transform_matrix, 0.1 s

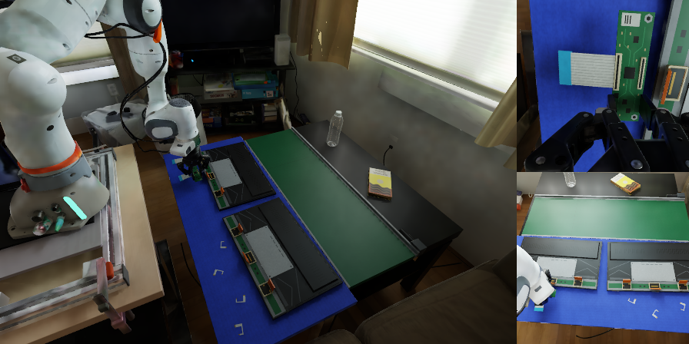R 346 265 74, 3 0 -100, 100 4 3, 32. Camera 236 -642 856, 30 69 -66, 92 -40 0
matrix: -0.042 0.999 0.028 0.346 0.999 0.042 0.004 0.265 0.003 0.028 -1.000 0.074; gripper: 0.032

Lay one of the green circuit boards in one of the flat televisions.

matrix: -0.027 1.000 0.000 0.385 1.000 0.027 0.000 0.255 0.000 0.000 -1.000 0.103; gripper: 0.000
